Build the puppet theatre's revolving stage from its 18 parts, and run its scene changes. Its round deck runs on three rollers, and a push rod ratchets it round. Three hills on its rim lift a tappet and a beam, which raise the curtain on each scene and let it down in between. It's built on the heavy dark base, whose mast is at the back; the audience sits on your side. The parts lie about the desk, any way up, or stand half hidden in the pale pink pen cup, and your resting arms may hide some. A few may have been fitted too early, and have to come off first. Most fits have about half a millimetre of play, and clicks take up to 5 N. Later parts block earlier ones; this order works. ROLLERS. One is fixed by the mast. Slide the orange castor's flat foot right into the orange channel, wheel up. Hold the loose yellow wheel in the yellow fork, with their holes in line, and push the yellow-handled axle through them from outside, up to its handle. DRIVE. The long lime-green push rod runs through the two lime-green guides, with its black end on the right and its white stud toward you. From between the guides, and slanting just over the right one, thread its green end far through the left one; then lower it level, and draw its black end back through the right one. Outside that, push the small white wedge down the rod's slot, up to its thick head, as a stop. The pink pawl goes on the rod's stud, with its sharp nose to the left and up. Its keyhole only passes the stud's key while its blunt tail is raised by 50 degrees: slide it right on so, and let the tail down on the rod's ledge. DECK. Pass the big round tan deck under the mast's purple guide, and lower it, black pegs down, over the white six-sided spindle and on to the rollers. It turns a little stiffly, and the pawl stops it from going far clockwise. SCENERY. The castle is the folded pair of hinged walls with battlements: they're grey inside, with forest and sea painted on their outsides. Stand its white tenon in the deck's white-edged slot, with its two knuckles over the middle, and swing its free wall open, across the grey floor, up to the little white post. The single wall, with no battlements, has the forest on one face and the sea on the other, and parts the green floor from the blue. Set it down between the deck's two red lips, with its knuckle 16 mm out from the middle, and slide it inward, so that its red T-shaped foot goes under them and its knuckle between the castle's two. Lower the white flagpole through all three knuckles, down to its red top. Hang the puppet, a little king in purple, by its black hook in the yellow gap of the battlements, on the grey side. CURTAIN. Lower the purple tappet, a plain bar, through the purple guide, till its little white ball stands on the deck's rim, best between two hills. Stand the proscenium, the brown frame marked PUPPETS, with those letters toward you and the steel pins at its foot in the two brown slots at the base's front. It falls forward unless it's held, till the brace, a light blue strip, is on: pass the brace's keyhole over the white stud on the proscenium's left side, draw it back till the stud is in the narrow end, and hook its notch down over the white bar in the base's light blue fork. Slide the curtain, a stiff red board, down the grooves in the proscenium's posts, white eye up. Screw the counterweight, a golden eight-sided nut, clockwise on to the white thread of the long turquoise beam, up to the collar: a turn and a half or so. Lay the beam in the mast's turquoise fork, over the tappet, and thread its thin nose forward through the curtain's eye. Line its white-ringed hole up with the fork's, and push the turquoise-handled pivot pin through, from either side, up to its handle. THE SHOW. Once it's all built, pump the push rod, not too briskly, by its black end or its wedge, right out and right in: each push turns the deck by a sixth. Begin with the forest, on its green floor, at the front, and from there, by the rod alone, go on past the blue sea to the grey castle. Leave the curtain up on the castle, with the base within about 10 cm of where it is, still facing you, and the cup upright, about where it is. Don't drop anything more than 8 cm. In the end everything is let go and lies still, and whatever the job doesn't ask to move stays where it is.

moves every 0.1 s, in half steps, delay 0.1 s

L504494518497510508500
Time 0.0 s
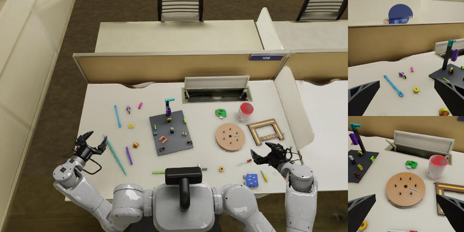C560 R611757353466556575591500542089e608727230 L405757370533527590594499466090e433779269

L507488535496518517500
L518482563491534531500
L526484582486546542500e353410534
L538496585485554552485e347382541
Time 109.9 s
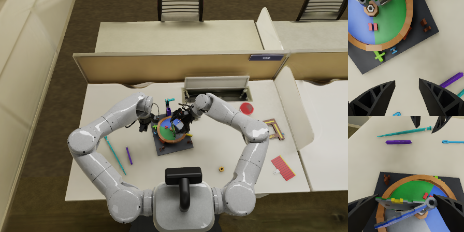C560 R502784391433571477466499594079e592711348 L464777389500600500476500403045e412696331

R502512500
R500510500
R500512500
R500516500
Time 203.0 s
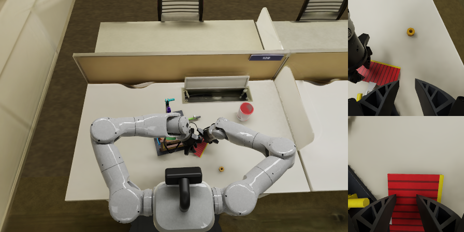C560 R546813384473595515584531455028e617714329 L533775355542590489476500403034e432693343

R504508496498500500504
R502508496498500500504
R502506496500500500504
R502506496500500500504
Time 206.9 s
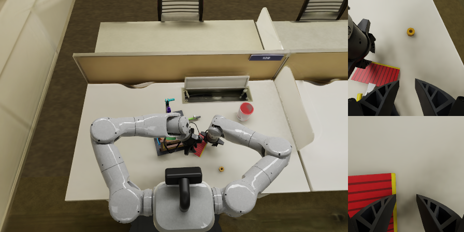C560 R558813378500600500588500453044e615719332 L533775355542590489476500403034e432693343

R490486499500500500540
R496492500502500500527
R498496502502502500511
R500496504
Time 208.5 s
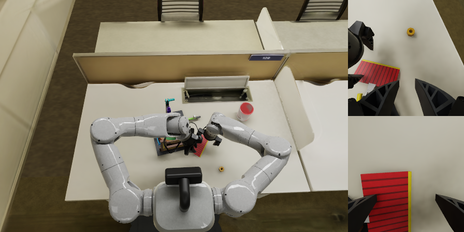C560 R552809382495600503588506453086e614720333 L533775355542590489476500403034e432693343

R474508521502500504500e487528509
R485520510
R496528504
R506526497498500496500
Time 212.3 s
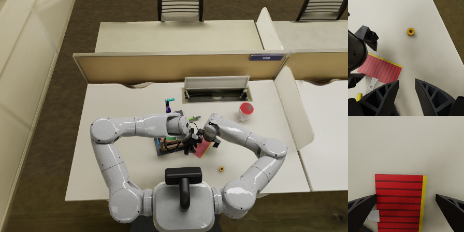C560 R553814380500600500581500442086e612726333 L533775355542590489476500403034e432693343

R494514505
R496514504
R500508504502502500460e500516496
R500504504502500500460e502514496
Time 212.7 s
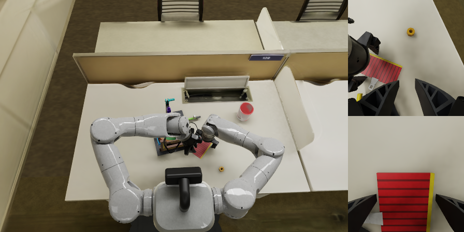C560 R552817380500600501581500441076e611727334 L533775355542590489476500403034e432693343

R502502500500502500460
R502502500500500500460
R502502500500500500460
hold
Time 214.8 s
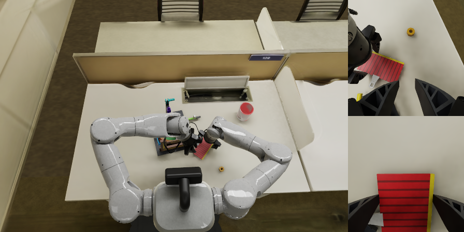C560 R554813377485598510580517443076e620726323 L533775355542590489476500403034e432693343

R509472487524494542490
R505470487522492542490
R503470486520488540490
R496472480518486540490
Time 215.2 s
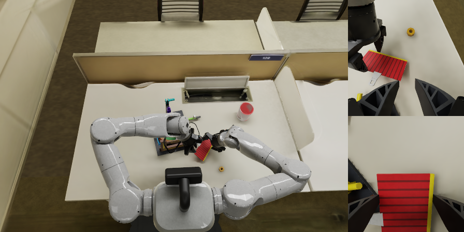C560 R553807374454586522574551455076e630722305 L533775355542590489476500403034e432693343

R494476476516486541490
R493480471516484541490
R491482467518484540490
R488486459520484536490
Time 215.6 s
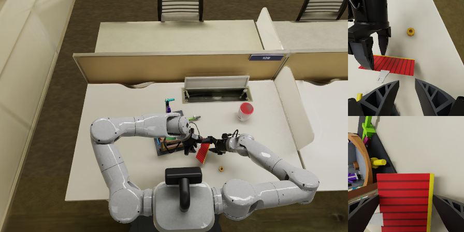C560 R549802368426563524557577473075e632720296 L533775355542590489476500403034e432693343

R486490455519484534490
R488494463515488527490
R493500473512492517490
R497498490507496507490
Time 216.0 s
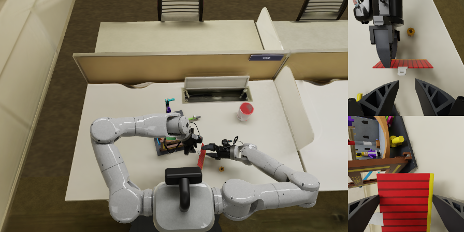C560 R546800359413543522542590488075e633720294 L533775355542590489476500403034e432693343

hold
R501498506
R501498506
R501498506
R501498506
R501498506
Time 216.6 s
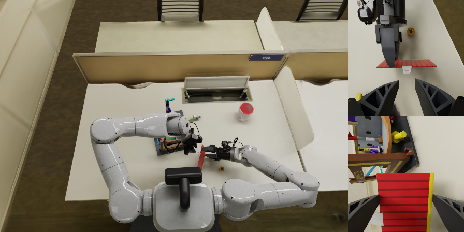C560 R546800359412543522542590488075e633720294 L533775355542590489476500403034e432693343

R500498504
hold
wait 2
L510518497
L518534496
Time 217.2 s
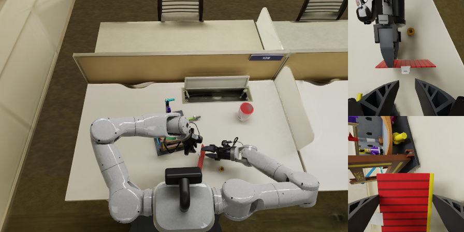C560 R546800359413543522542590489075e633720294 L533775356542590490476500403034e433694343

L521546492
L521546492
L517540492500500500493
L513532493500500500493
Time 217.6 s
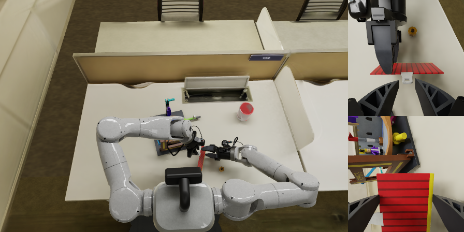C560 R546800359413543522542590489075e633720294 L538784354542590490476500403032e436698346

L506516495
L502506498e506494501
L500502500500500500472
L498500502500500500472
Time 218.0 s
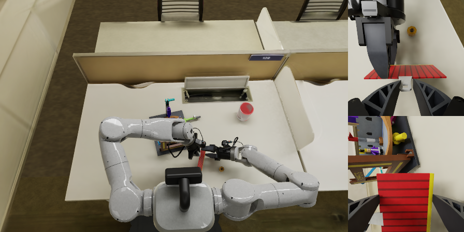C560 R546800359412543522542590489075e633720294 L538786354542590490476500403016e438699346

L500500500500500500485
L500500498500500500484
L500500498500500500484
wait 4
R500500500500502500514
R500500500500502500512
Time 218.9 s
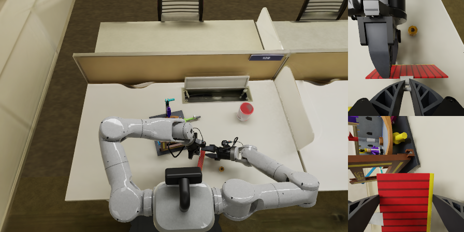C560 R546800359413543523542590489076e633720294 L538786354542590490476500403016e438699346

R500500500500500500510
L500500504
L500500504
hold
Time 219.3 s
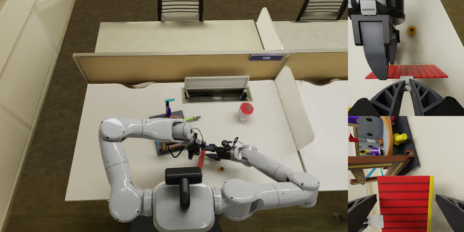C560 R546800359413543523542590489086e633720294 L538786354542590490476500403016e438699346

hold
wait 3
R518492494
R537482490
R546478494 L490482503503508506490
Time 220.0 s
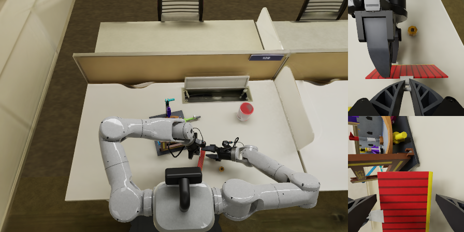C560 R549798358412543522541590489086e633719292 L538786354542590490476500403016e438696346

R544478494 L483466508507518509490e513448491
R533492491508492495500 L472436521513532515490
R525504492515482490500 L460418526516544521490
R525512484524466482500 L457406536520550522490
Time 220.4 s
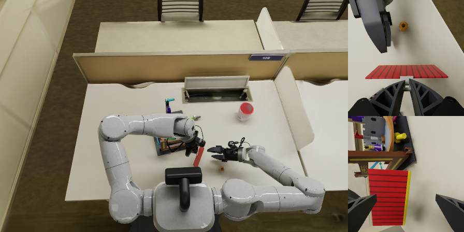C560 R556797355413545518545589496086e634716289 L532775355529595486454501411016e442686343

R530516477532452475500 L455406538520554522490
R532514479535444470488 L455408538518556520490e516450474
R530512479537442466488 L456410540518556518490e508464479
R526506481537440466483 L454416541515558513490
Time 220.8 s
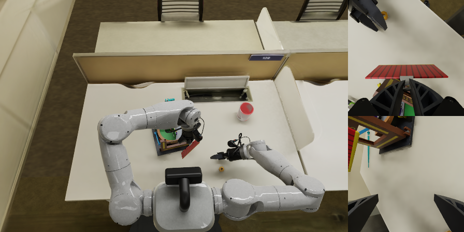C560 R563801349422563497557572539076e634717290 L522757362509599489421501439016e445673338

R522502480535438466488 L448418543515558513490
R518502482535438466483 L440436546515546509490
R514500483535436466489 L438452546514536503490
R512500483535436464487 L455488529510520499490e477476474
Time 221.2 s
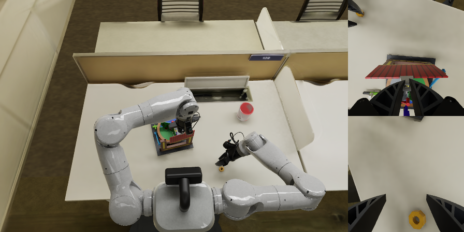C560 R569803344447583484545543578055e633717291 L510744371499600498404499473016e443669334

R510500483533436465492 L479516514506506497490e494476478
R510502483531436463495 L488514505
R511504485531436463500 L496504500
R507506485527442467500
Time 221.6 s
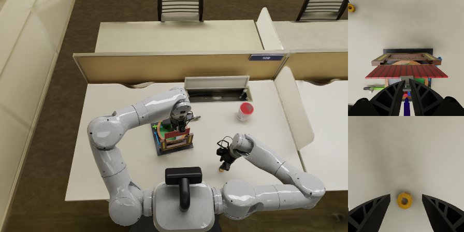C560 R573805342481598489510513599047e633717292 L507746373500600501403500475016e441666331

R506506483523450472500 Le517476484
R502506484514464481500 Le520472480
R500506484509474485500 L498496502
R499504490503486494500
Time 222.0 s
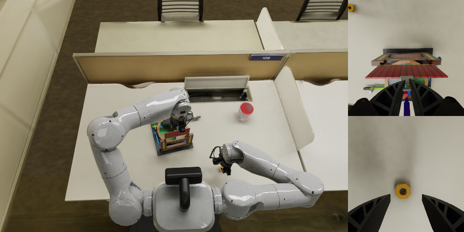C560 R575806340500600501483499599047e633717293 L507746373500600501403500475016e443663329

R495502490
hold
hold
hold
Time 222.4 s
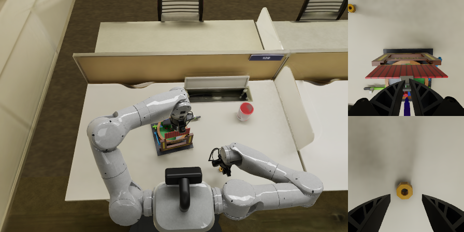C560 R575806340500600500481500598047e633718294 L507746373500600501403501475016e443663329

hold
hold
hold
R502514498500498500500 L500510500
R502526498500496500500 L500520500
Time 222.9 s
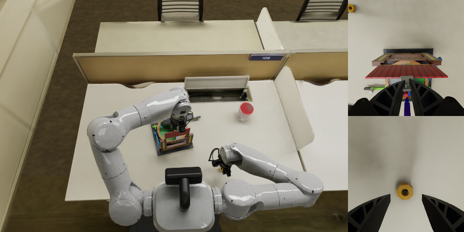C560 R575807339500600500481500598047e633718294 L507747373501600501403501475016e443663329

R502532500500494500500 L498522498
R500534500500492500500 L498518498
R500530500 L500512500e512492495
R498524500 L500512500e513488493
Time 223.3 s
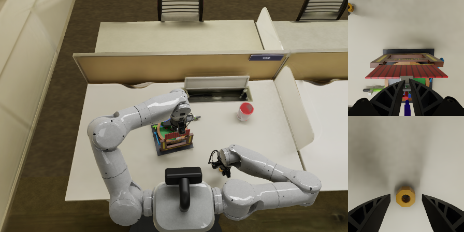C560 R575813339500600500477500597047e633719295 L507750372501600500403501475016e444663329

R498518500 L498514500
R500516500 L498522500
R500510502500498500460 L500532500
R500504502500498500460 L502542498
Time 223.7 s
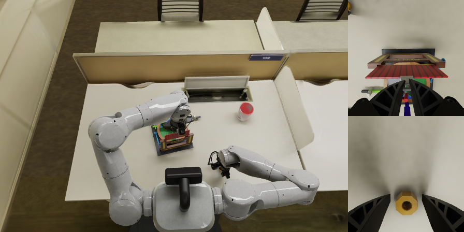C560 R575816339499600500476500597032e632720297 L507754373500600501403501475016e445663329

R500500502502500500468 L500544498
R500500502502500500471 L500544498
R500500502500500500471 L502544498
R500500500500500500471 L502544498
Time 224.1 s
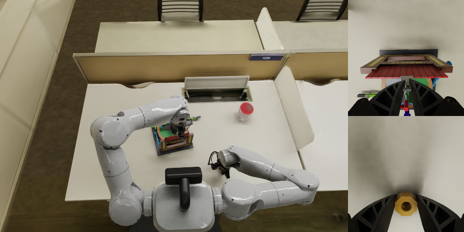C560 R575816339499600500476500597029e632720297 L507763373500600501403501475016e446666332

L500544498e496528522
L500544498e494530523
L502546496
L502544498
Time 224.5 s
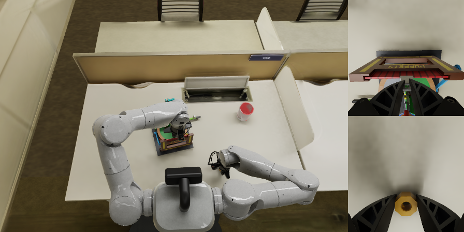C560 R575816339499600500476500597029e632720297 L507771373500600501403501475016e446670335

L502540498
L500536498
L500526498
L500516498
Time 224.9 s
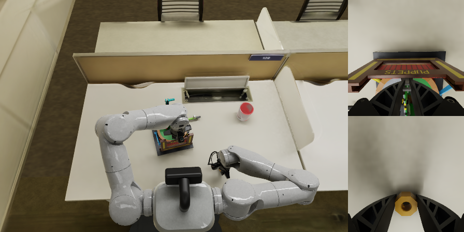C560 R575816339499600500476500597029e632720297 L507778373501600501403501475016e447672337

L500508498
L502504498e494510505
Le494510505
hold
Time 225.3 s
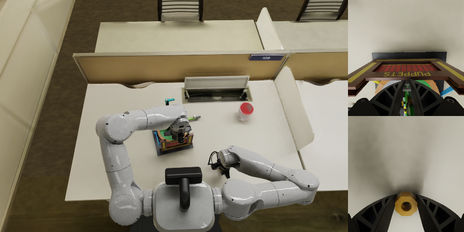C560 R575816339499600500476500597029e632720297 L507778373500600501403501475016e447673338

hold
hold
R500480502 L500502498500500500516
R500462502 L500502498500500500516
R508454541506478503490 L500500500500500500513
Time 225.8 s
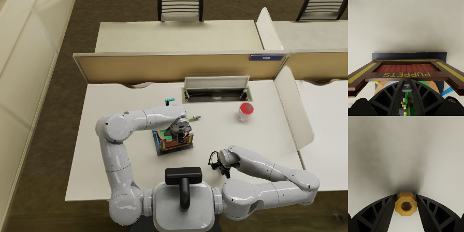C560 R575813339500600500476500597029e633719295 L507779372500600501403500475029e446674338

R515458575513458509490
R527464608523446510490
R528470620527438511490
R520468625537438508490 L500480500
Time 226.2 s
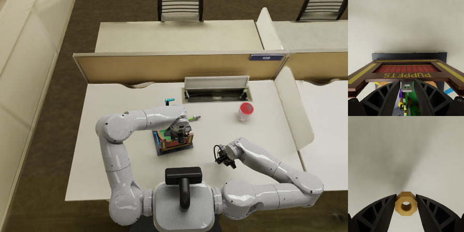C560 R578806357489599511439485578029e633717293 L507779373500600501403501475030e446673338

R512464619545442506490 L500460500
R496456605549446503490 L487440507502482498500
R489450597554450501490 L469434513504464496500
R474446585560454496490 L450440519503442492500e431490469
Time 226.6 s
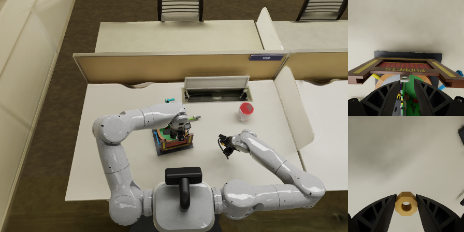C560 R577798381475589539415461535029e633716292 L505769373502600501407502463030e441671334

R467444574562458492490 L436450520503426488500e416502466
R451444557561460488490 L432468523502422484500
R447442551561464486490 L430480527503424486500
R436440540561464482490 L431504531502424484500
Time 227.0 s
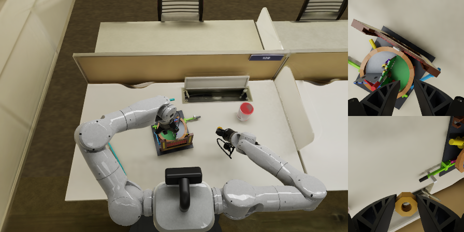C560 R568785395466566568408463490029e633716291 L491762378509599506442510419030e426673328

R429440535562466478490 L433520535504422480500e417552474
R422440524562468474490 L431542531504424480500e412574478
R417438518561468470490 L432560529502424476500
R414438508557468466490 L430574523500424476500
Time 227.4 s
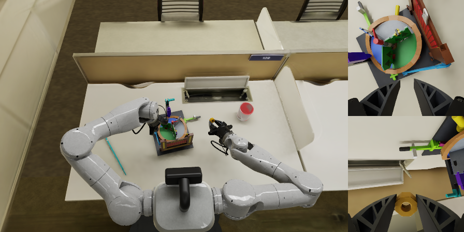C560 R554771402458537583410497456029e633719295 L477769386517597519498519402030e410684322

R414438502555466465490 L427580519502424476500
R409436491553464463490 L424586507500424476500
R412434484552464461490 L421588498498424478500
R411434472548458459490 L416582486498422480500
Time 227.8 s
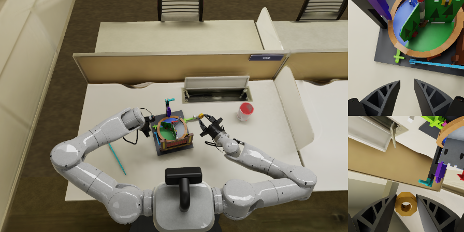C560 R536759400444518581430542442029e631721301 L461784391519593532554518418030e398700313

R410438464544454460490 L413576476498422482500
R414438458543452464490 L411568468498422484500
R413440450541448464490 L408560463501422486500
R421444451537450470490 L405550455503422490500
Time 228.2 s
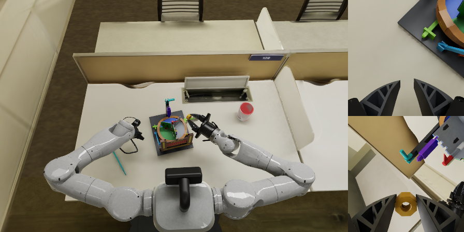C560 R517749390422517561470575441029e630720306 L443797387508590542592509463030e391711301

R431448456532454479490 L402544445501422492500
R451462469523466486490 L402536439503422494500
R464468479517476490490 L400530439508422495500
R481482490510488495490 L412524440508430497500
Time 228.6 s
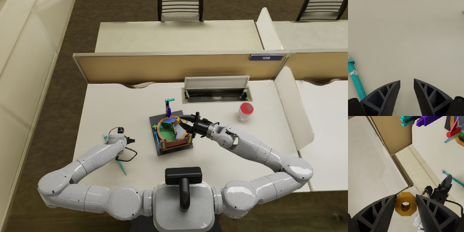C560 R506742382411519541495587450029e629719310 L422803377486588546598504521030e388714289

R494488501 L420520441508438497500
R500492502 L444514457508456499500
R500492502 L457512466506468499500
R498492502 L480506484502484500500
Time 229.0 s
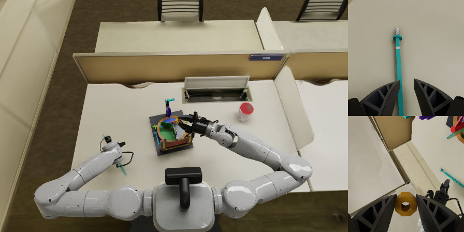C560 R506741382410519540497587451029e628719311 L409806369471585544584501554030e387715282

R498492502 L495504492
R500494502
hold
hold
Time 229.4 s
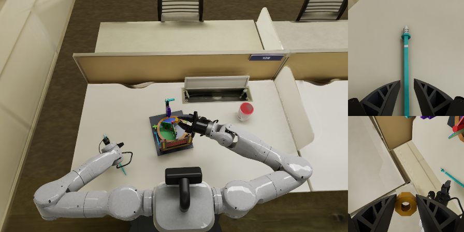C560 R505740382410518540496588452029e628719311 L408806368470585543583501556030e387715281

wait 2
L495516507500500500491
L489532513500502500491
L489538513500502500491
L489536513500500500495
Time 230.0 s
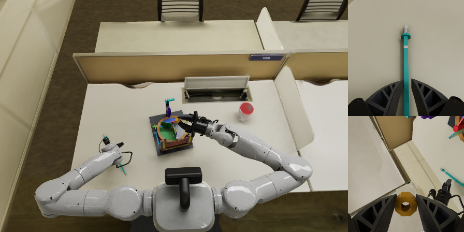C560 R505740382410518540496588452029e628719311 L406811370470585543583501555021e388715284

L491530513
L493522509
L498512504
L500506500
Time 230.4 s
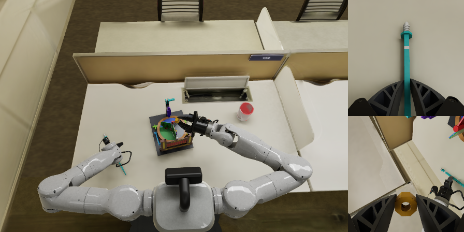C560 R505740382410518540496588452029e628719311 L405815372470585543583501555019e388716288

L502502500500500500481
L502502500500500500481
L502500500500500500492
L500500498500500500492
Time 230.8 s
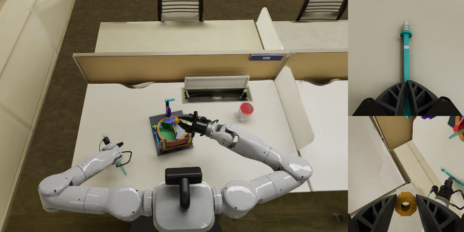C560 R506740382410518540496588452029e628719311 L405815373470585543583501555008e388716288

L500500498500500500492
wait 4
L500482500
L500464500
L510438519504526502492
L521424528506548503492
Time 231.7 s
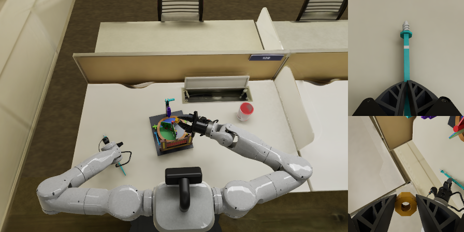C560 R506740382410518540496588452029e628719311 L407810372474585545588502547008e388715283

L525418534513560505492
L534416537517570506492
L539418530519572506492
L545420528521572506492
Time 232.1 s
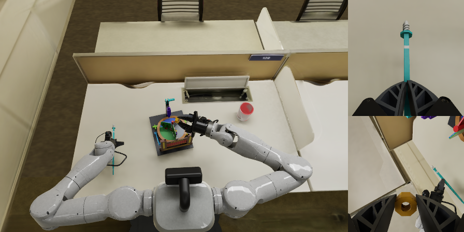C560 R506740382410518540496588452029e628719311 L415794379498580560600504497008e388715270

L552422523522570504492e507486465
L558424520524570502492e502482484
L569438511522570504492
L574438513524568504492
